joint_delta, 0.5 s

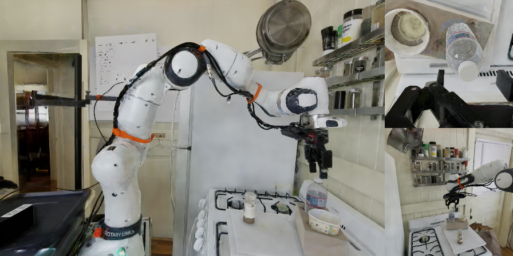R joints -12 16 8 -96 -5 121 17, 676 -65 257, 13 -6 -99, 35 94 -1, 68. Camera 76 -618 456, 22 97 -8, 97 -22 5

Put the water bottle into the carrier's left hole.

R502435501493515446492519
